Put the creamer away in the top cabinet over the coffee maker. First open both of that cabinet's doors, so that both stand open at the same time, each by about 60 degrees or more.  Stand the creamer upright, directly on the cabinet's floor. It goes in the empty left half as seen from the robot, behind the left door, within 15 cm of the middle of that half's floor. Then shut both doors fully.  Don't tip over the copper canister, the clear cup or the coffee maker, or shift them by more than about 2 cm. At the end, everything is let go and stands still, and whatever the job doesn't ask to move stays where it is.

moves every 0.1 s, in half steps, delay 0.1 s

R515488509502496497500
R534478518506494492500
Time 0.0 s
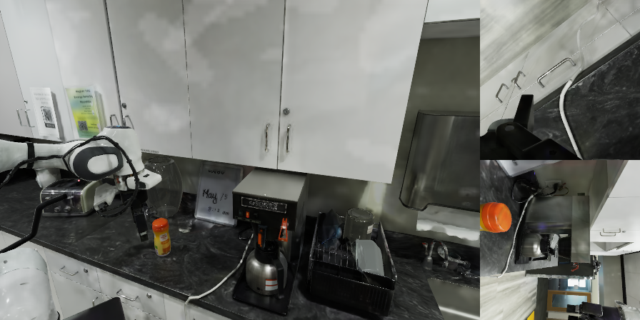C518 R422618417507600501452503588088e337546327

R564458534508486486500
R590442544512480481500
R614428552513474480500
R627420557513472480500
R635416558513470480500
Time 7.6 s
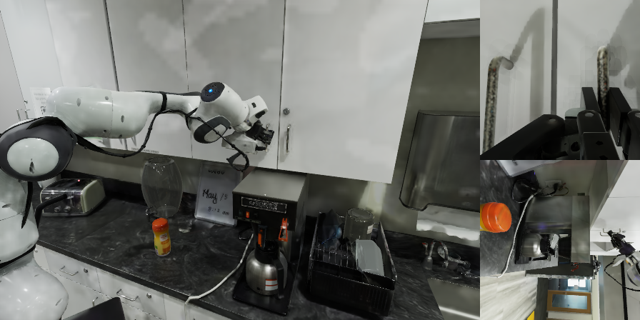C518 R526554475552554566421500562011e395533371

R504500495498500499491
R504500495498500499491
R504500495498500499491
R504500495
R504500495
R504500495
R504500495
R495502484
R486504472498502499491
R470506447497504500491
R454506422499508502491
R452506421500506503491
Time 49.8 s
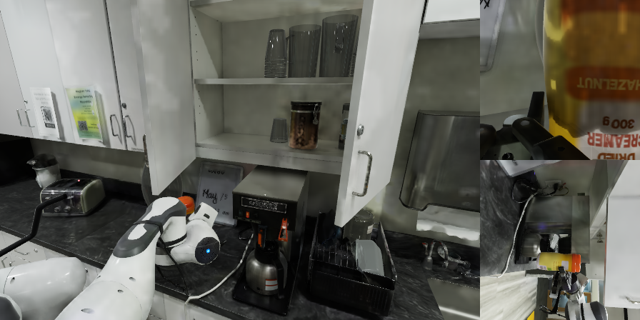C518 R447620457463524590408504462075e424586294

R563368490492514507490
R571364499494512508490
R575362507494512508490
R579360515494510508490
R581360522494510508490
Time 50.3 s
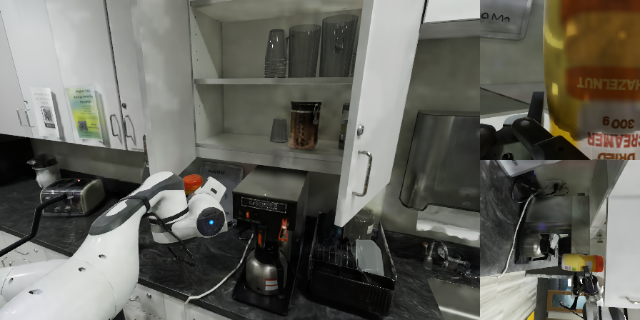C518 R458596454471524593405504469075e417578292

R585360530494510508490
R587360541495510506490e535442562
R588360553497510508490e542440573
R589360558497510508490
R591362565497512508490
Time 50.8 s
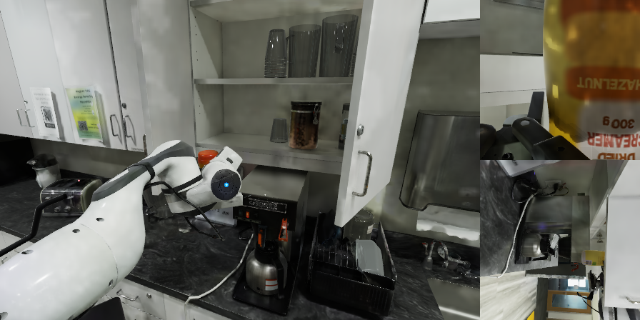C518 R473573455477524594403503476075e419570299

R592360568495514506490
R591360575495516506490
R592360581496518505490
R589366594496522505490
R564400577496516505490
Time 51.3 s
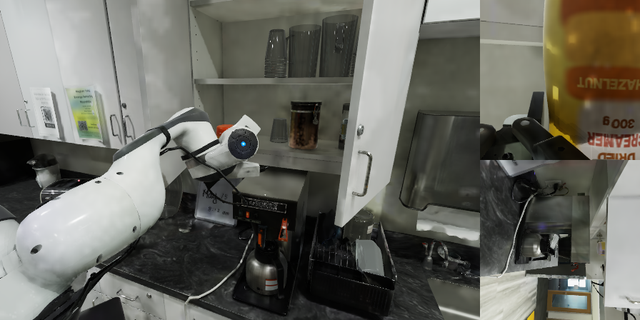C518 R489552463486524596401502485075e424561311

R562400583496518505490
R557406594498520506490
R558402608501522506490
R543416598502518504490
R528430582502514504490
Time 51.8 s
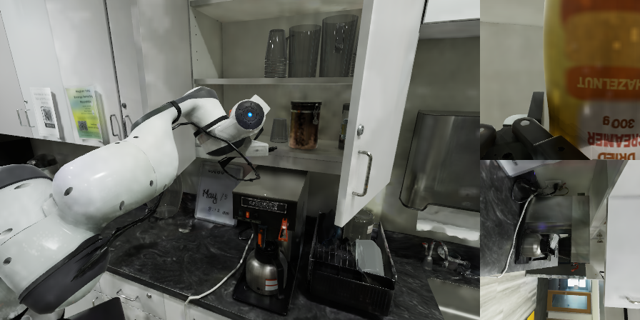C518 R499541475494527596400501493075e427554326

R517442561502512504490
R513448545503510502490
R511452541505510504490
R510452543505510504490
R507454540505508504490
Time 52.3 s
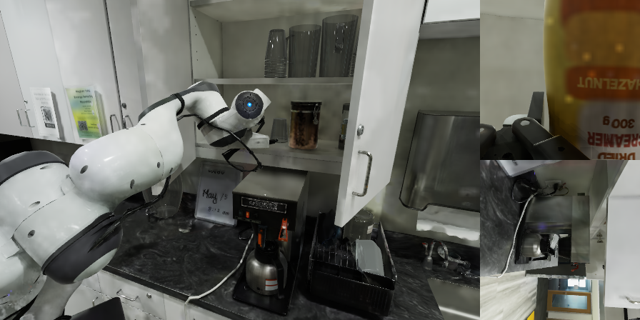C518 R502538482496528596400501496075e428551334

R505454536505508504490
R503454532505508504490
R502456527505508504490
R502456527505508504490
R501456526506508502490
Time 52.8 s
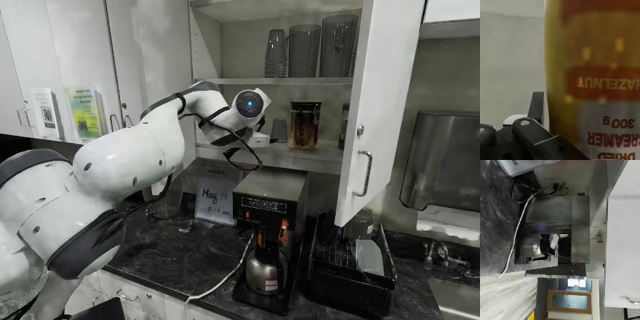C518 R502537483497528596400501496075e428550336

R499462524506506502490
R499476517
R501490508
R504500501
R505502496
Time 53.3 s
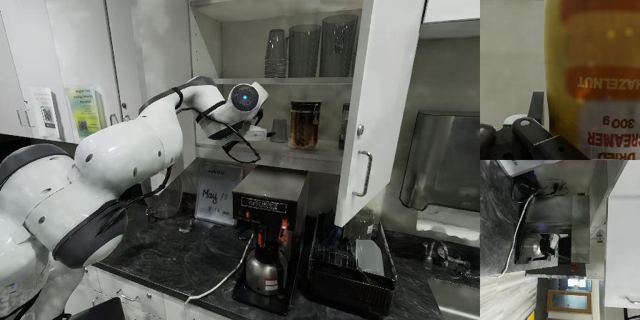C518 R502532487500526597400500500075e428549339

R504504495
hold
R496500499
R496500499
R496500499
R496500499
R496500499
R496500499
R496500522
R494500544
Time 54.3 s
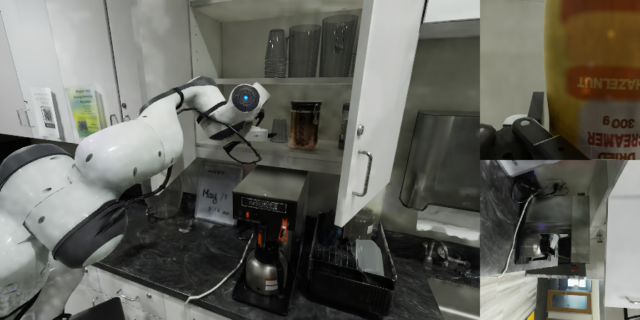C518 R503532487500526597400500500075e428549340

R497500573
R502498592
R507496589
R510492589
R514490587497506498490
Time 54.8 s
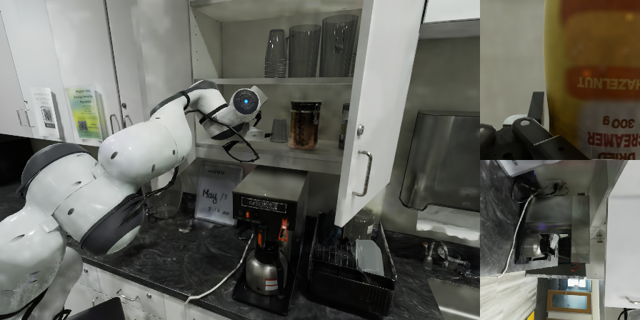C518 R500534500497524597400498497075e432551349

R517488583497506498490
R518488582495508496490
R518488575496508495490
R517486563496508495490
R518484542498508493490
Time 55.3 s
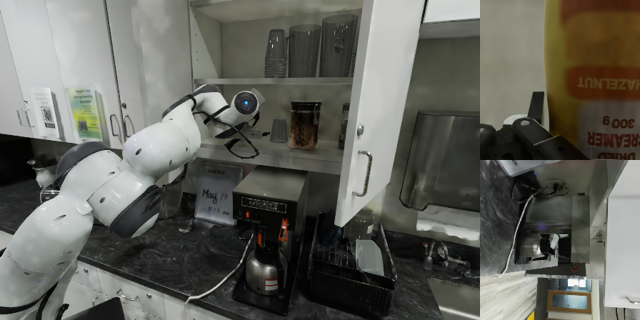C518 R500536517496525597400497496075e434553364

R519490527499506494490
R522496517498506496490
R523502513498506496490
R521504511498506496490
R518502509499506494490
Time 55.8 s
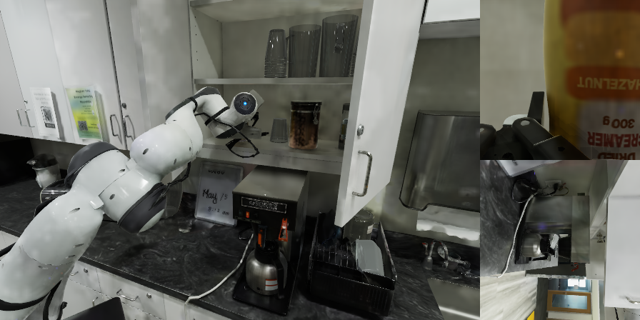C518 R500538523496526597400498497075e435555370

R516500505501506496490
R516500502501506496490
R516506499499506494490
R514508498499504494490
R512508497498504493490
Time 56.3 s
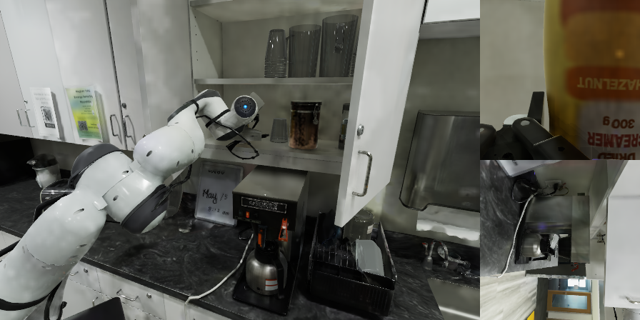C518 R501539525497525597400497498075e435556371

R511508496496504495490
R510508497496504495490
R510508497496504495490
R510508497496504495490
R510508497496504495490
R508508496
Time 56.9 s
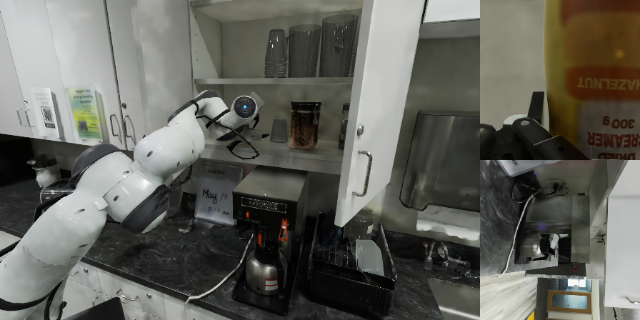C518 R501540525498525597400499498075e436556371

R505506496
R505506496
R502506497
R502506497
R502506497
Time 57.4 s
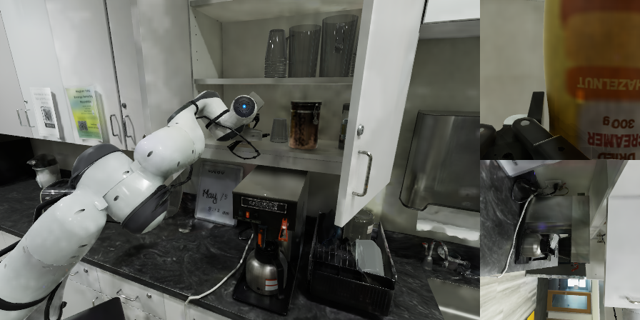C518 R502540525499525597400500499075e436556371

R502506497
R502506497
R502506497
R502506497
R502506497
R502506497
R502506497498500499514
R501506498498500499513
R501506498498500499513
R497500498500500500507
R489484501
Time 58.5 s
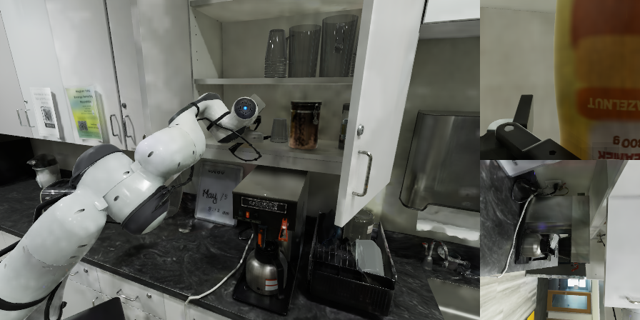C518 R504543524500527596400500500088e436556371

R486480502
R486480502
R489484501
R494490501
R498496499
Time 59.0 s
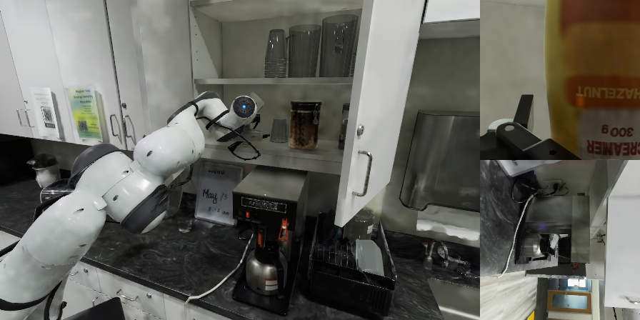C518 R502541524500526597400500500088e436556371

hold
R500500480
R499498462
R500496434
R502496416
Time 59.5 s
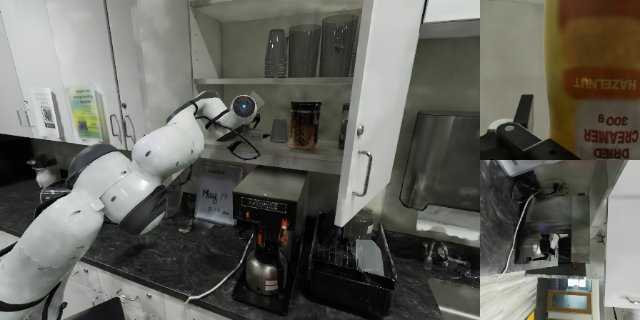C518 R502540521500526597400500500088e435555368

R498498420
R497502419
R495504418
R494504412501496496500
R504500410501494496500
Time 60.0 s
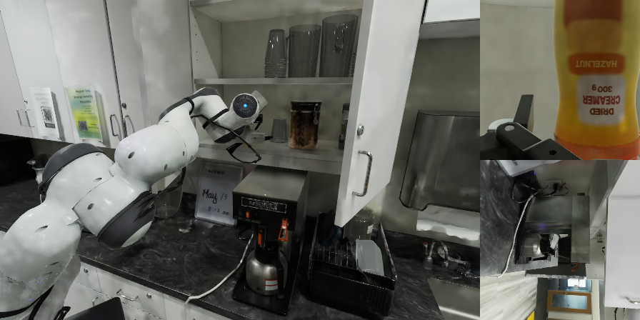C518 R504538505501526597400498502088e434552354

R512498409501492496500
R517494409501490496500
R519490409502488497500
R519486409506486499500e512528439
R521484410508486499500e516534439
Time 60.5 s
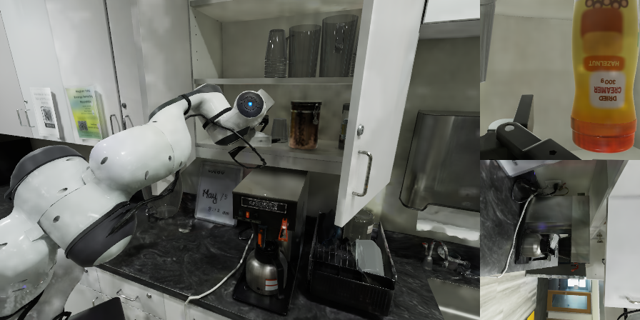C518 R508538488502528596400499503088e430551341

R521482410510486497500
R521484407510486497500
R521484407508486496500
R519484406508488496500
R519484406509490495500
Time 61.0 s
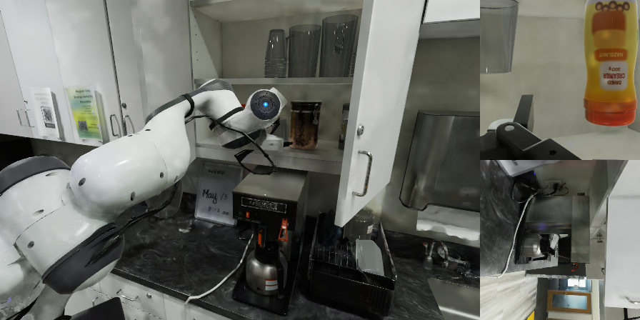C518 R514536471500527596400497501088e430553332

R517482405509490495500
R517484405509490495500
R514486410509490495500
R512488419509490495500
R510488432509490495500
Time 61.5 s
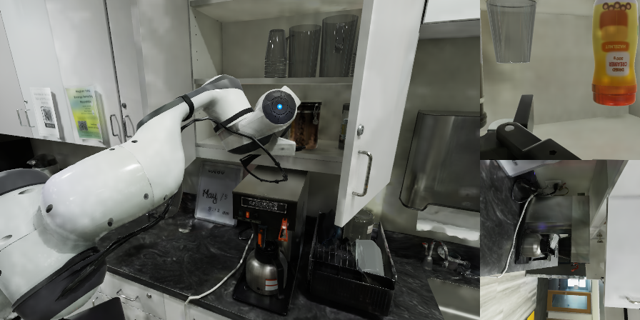C518 R519534454500525597400497501088e428556323

R503490454506490495500
R501490463506490495500
R500490467505492494500
R503490467506492492500
R503492467506492492500e516530479
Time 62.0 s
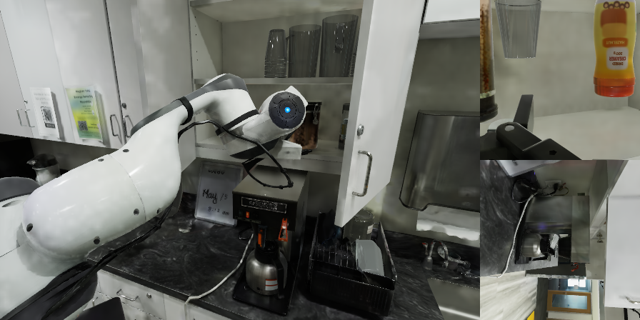C518 R521534446500523597400497501088e427558319

R503492467505492494500
R502492468506490495500
R500492470506490495500
R502492468506492495500
R501492473506492495500
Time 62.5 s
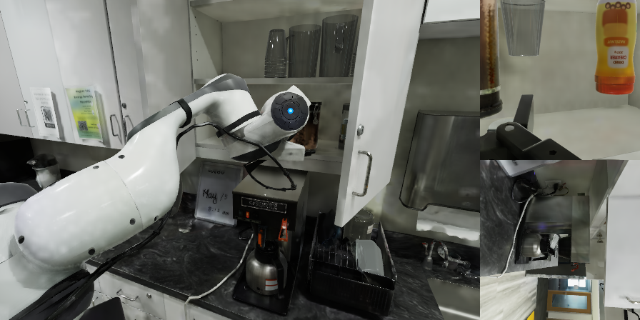C518 R522533442501523597400498501088e427559317

R499492479505492496500
R497494485504492495500
R496494489504492495500
R497494490504492495500
R497496490504492495500
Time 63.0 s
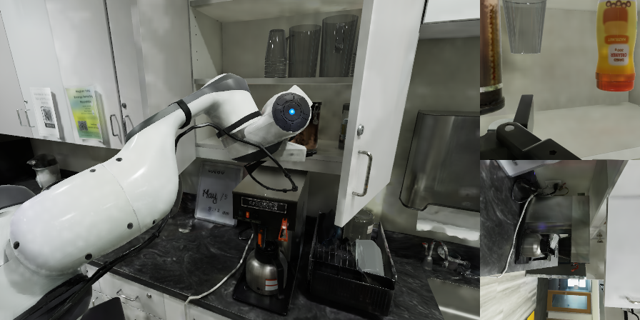C518 R522533441501522597400498501088e427560316

R500494490505492496500
R502494491505494496500
R502494497504496498500
R502494504
R501494508
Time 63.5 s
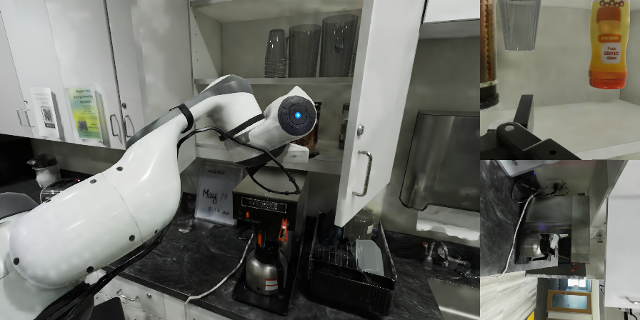C518 R522533438498521598400499498088e428562315

R501496508
R501498506
hold
R504502498
R504502498
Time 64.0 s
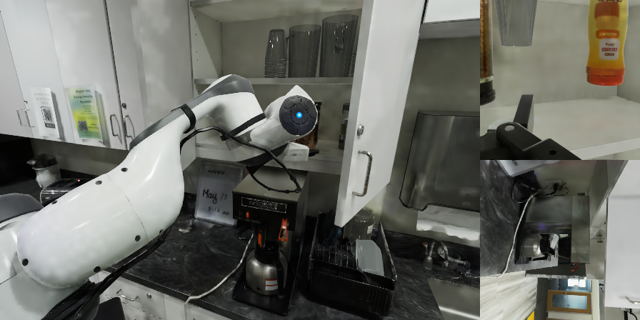C518 R521532440497520598400500497088e429562315

R504504498
R501504498
R501504498
R501504498
R501504498
R501504498
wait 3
R506500472500502500460
R514498443500504500460
R516496429503504500460
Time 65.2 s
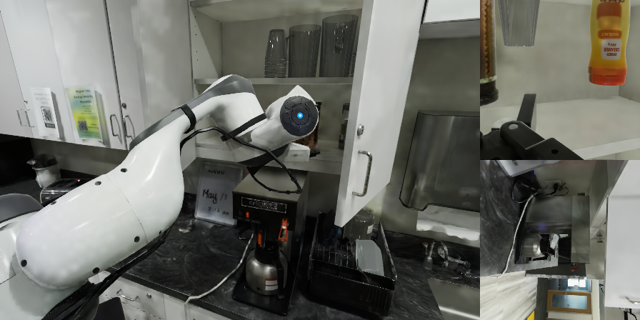C518 R522532438498520598400500498080e428562315

R517494415503504500460
R515490411506502499460
R513486407508500499460
R507486432508498499460
R506486429511498499462
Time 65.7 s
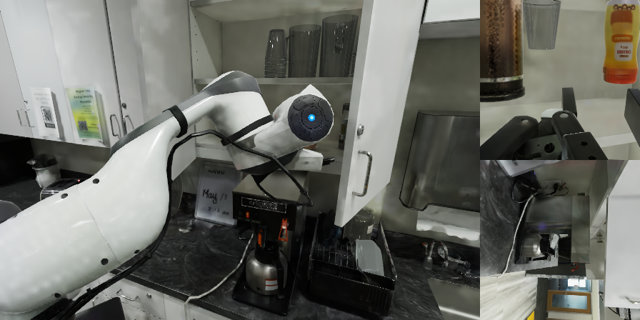C518 R527532422503521598400499503033e424563310

R508484428512498497471
R511484417512498497481
R504484432512498497490
R506486429512498497500
R509486426514500495500
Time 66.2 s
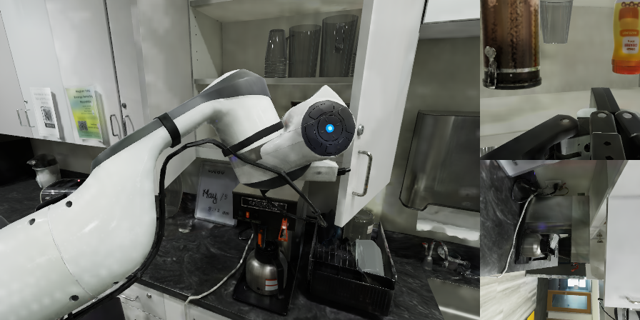C518 R531532408506519598400498506000e422565306

R513484417514500495500
R508486433512500497500
R511488430512500497500
R516490427514502495500
R521490417514502495500
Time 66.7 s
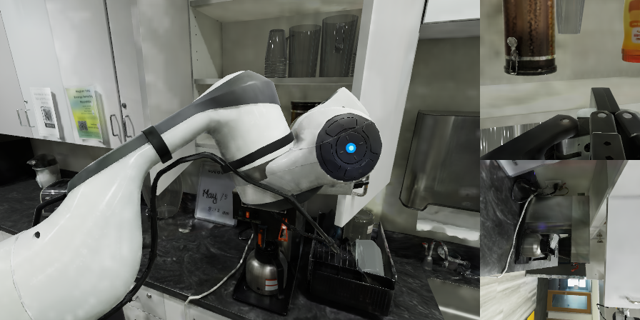C518 R535531394510515598401498510000e421568302

R516494434511502496500
R522496431511502496500
R528498431511504496500e515538487
R535498421512506494500e520540487
R527498438512502494500
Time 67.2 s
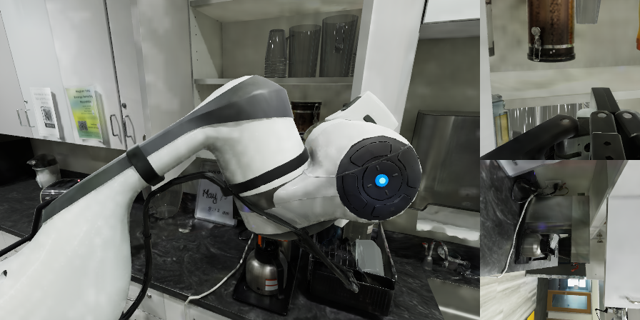C518 R539530381514511598401498514000e420571299

R535498441514504495500
R547498443514506495500
R559498439515508494500
R548498457512504494500
R560500471513504493500
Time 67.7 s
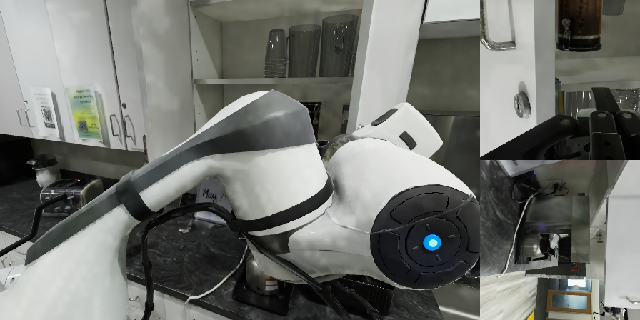C518 R546531368521507597402498521000e422574298

R576502480515506494500
R575502487515506494500
R585504507515506494500
R592506525513508493500
R587504531513508493500
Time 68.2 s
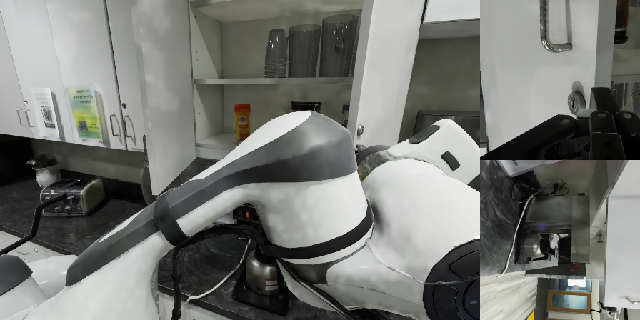C518 R558533363526502597403498526000e430578303

R581502552513508493500
R571500565512506494500
R554498551509506495500
R524496554508504496500
R496496555506504495500
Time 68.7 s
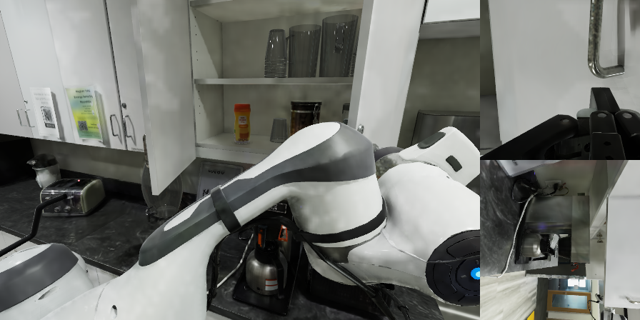C518 R569534374528498596404499528000e437579311

R469498560505504496500
R446498570
R447500553
R438502558501498498500
R436502564
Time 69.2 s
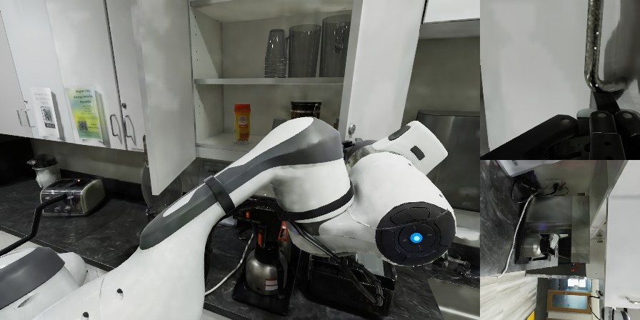C518 R565534384529497596404500529000e435579308

R433500574e465504460
R447500560e472506468
R448500564503502502500
R448500568
R445500579502502504500
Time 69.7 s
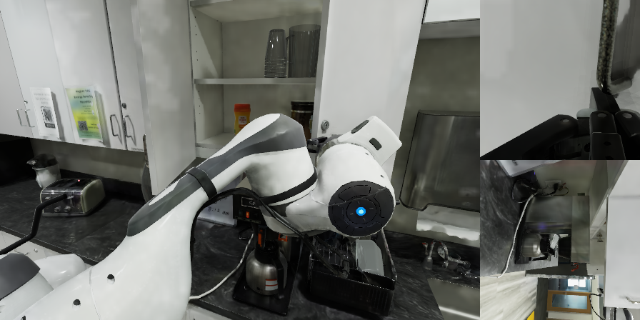C518 R556534396528498596404501528000e431578304

R454500563
R459500567
R462500569499502504500
R459500580
R468498564
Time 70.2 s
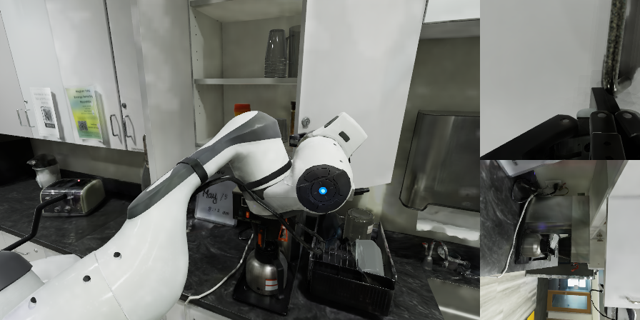C518 R549534409526499596404502526000e430576304

R472498572501504506500
R476498580501504506500
R478498591501502506500
R482498577
R489498580502504504500
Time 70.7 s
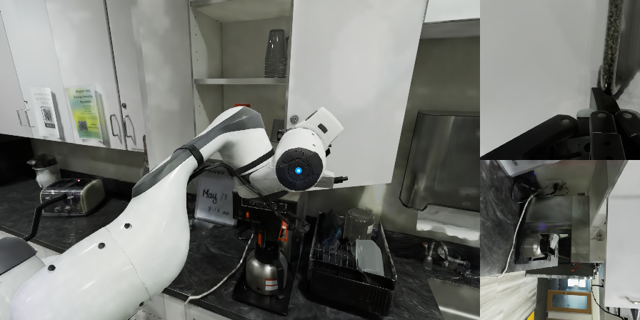C518 R544534423526501597403502526000e430573307

R494500584502504504500
R495500592501504506500
R498500574501504506500
R503500578501504506500e524488544
R509500580501504506500e528488552
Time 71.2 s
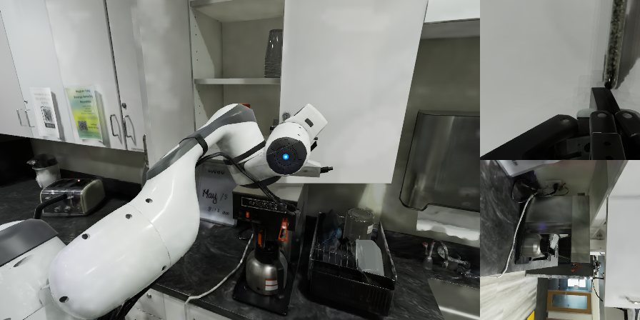C518 R541534438525502597403502525000e434570314

R515500589501504506500
R517500573501504506500
R520500579499504504500
R525500579499506504500
R528500579499506504500
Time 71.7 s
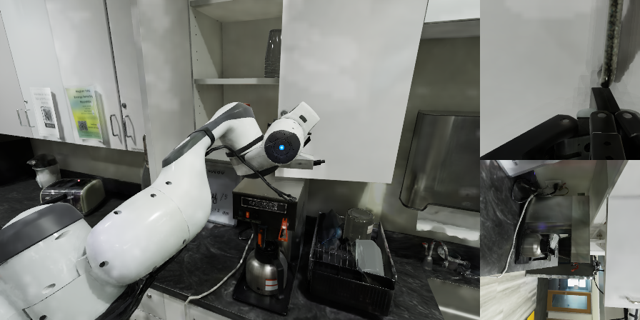C518 R541534452524503597403501524000e438569322

R526500565499506504500
R525500557499506504500
R525500547499506504500
R525500539499506504500
R523500535499504504500
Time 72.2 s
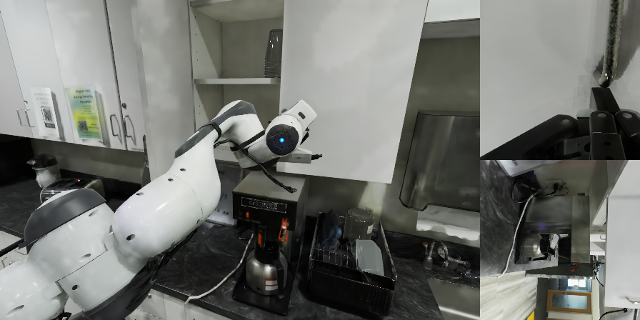C518 R543534464524504597403501524000e442567332

R521500526499504504500
R520500523
R517502521
R514502521
R515502524
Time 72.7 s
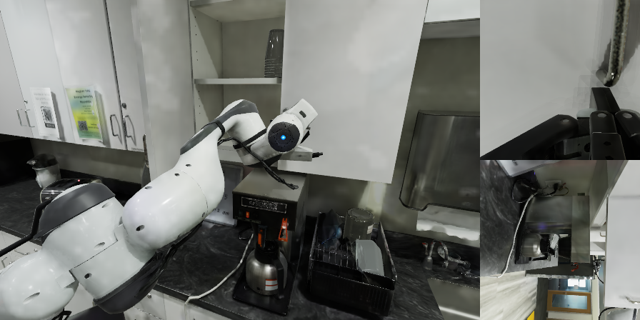C518 R545534468524504597403501524000e443567337

R515502524
R514502521
R511502516
R509502512
R505502509
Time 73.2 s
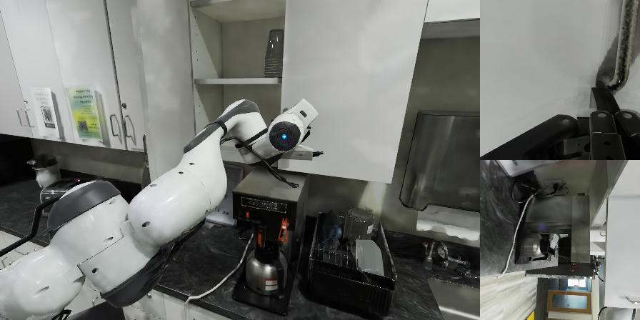C518 R546534470525504597403502525000e444567339

R505502509
R504502508
R504502508
R504500505
R502500504
